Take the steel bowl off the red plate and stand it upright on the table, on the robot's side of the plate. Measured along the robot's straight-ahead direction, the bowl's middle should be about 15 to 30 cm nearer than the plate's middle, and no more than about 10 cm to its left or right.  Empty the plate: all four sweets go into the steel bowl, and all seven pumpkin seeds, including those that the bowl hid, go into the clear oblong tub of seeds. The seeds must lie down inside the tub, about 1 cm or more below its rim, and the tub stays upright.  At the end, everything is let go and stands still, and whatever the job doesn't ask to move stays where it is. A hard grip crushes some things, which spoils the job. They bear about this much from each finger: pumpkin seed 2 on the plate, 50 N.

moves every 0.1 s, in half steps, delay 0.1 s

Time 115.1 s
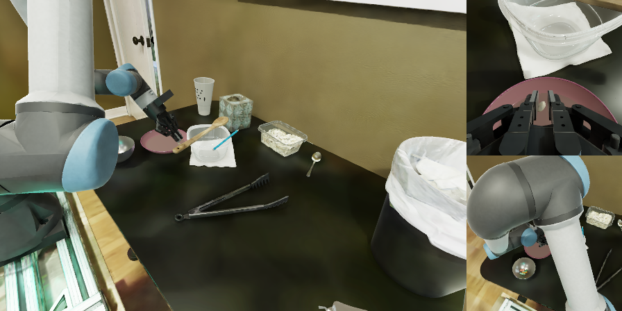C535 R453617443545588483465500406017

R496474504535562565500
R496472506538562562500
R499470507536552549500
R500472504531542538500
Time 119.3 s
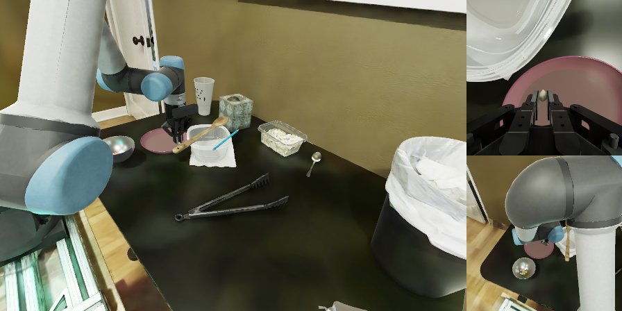C535 R452620444500600500427500431011

R515394504
R530382507
R564388511
R586406511
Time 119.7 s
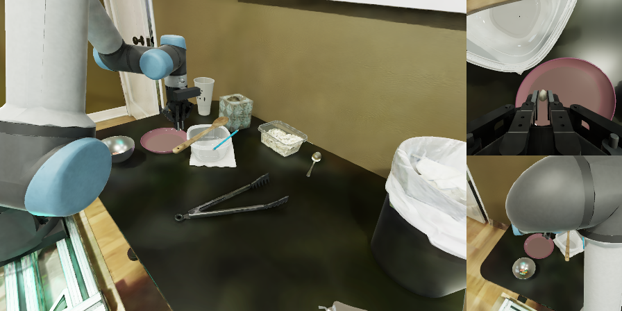C535 R456602444500600500427500431011

R618438512
R634458513
R647480516
R648490513
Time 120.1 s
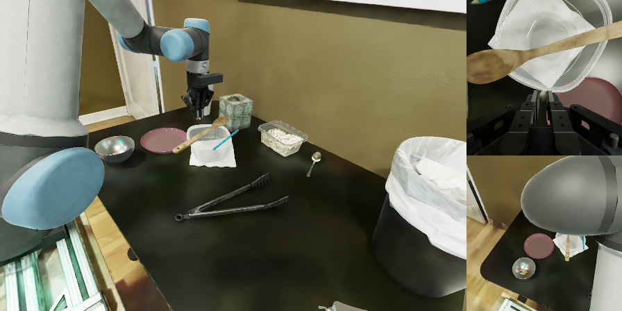C535 R482593447500600500427500431011

R648496513
R649496512
R649496512
R649498510
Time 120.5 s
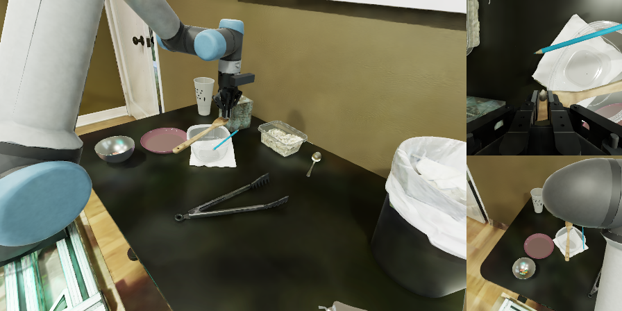C535 R506593449500600500427500431011

R647500511
R647500511
R648504513
R649508510
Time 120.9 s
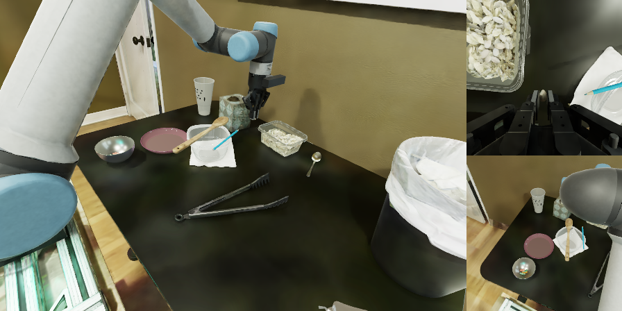C535 R535594451500600500427500431011

R635532510
R623550508
R583570505
R556576501
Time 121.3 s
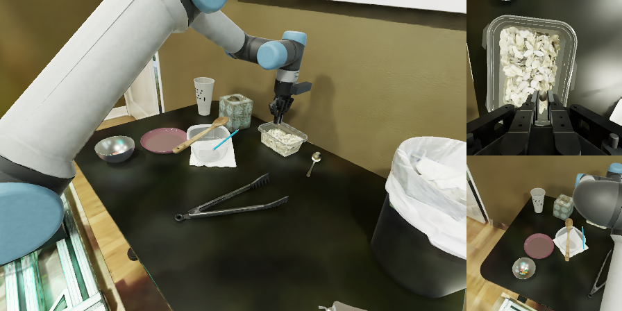C535 R554601453500600500427500431011

R522562500
R513542500
R504516500500500500514
R504506500500498500509
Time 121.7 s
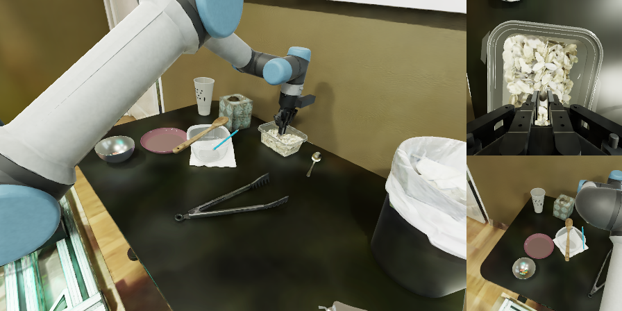C535 R556610453500600500427500431011

R504500498500498500509
R504500498
R504500498
R504500498
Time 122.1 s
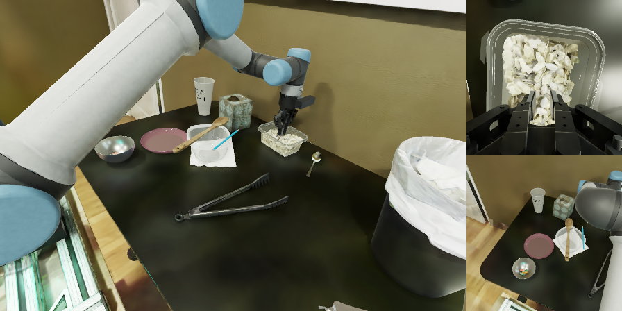C535 R556610453500600500428500431020

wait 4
R500486500
R500474500
R500436500500500500540
R501406502500500500540
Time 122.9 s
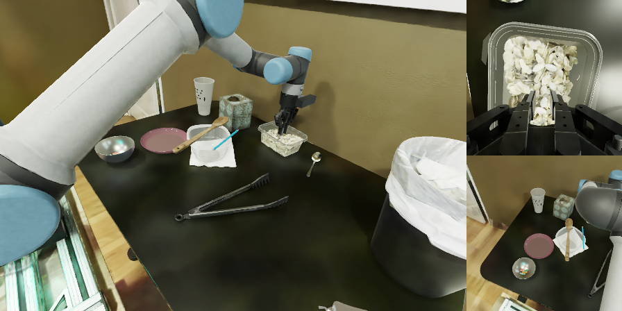C535 R556605452499600500428499431027

R502382504501500497540
R502380504501500497527
R501406502502500499514
R501432502
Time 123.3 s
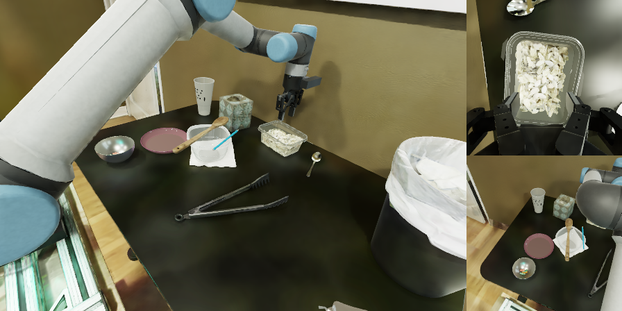C535 R557588453499600500428499431060

R501466502
R501476502
R500486500
R500488500
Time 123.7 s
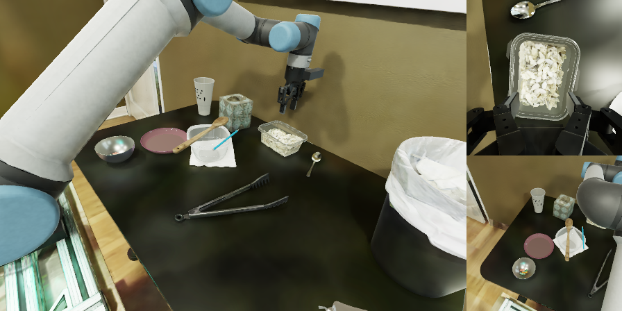C535 R557586453499600500428499431060

R500488500
R500488500
R500492500
R500496500
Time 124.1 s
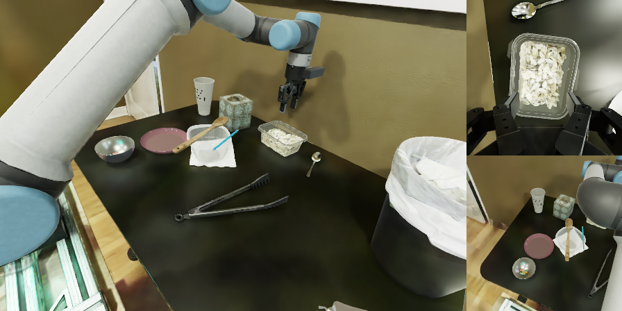C535 R557585453500600500428500431060

hold
hold
hold
hold
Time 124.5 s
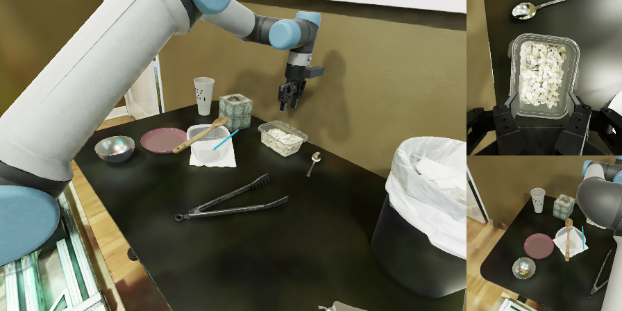C535 R557584453500600500428500431060

hold
hold
hold
hold
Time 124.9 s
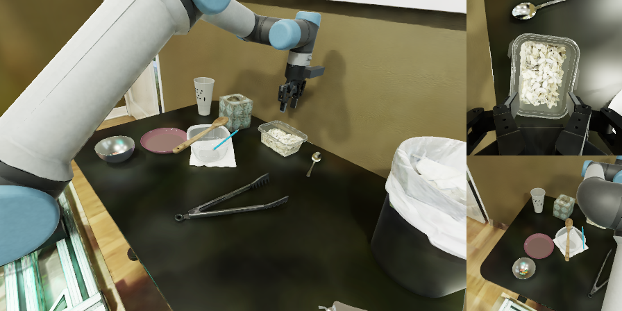C535 R557584453500600500428500431060

hold
hold
hold
hold
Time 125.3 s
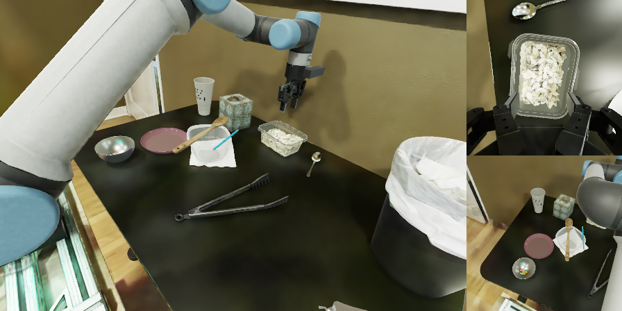C535 R557584453500600500428500431060

done
